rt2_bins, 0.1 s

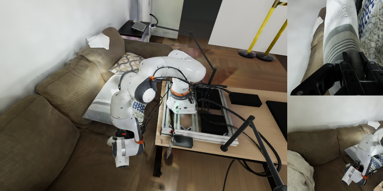R 403 146 201, 36 -93 0, -19 -7 -98, 23. Camera 107 732 1105, 13 -69 -71, -98 -18 0

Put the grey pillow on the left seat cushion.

0 128 128 140 128 128 128 255
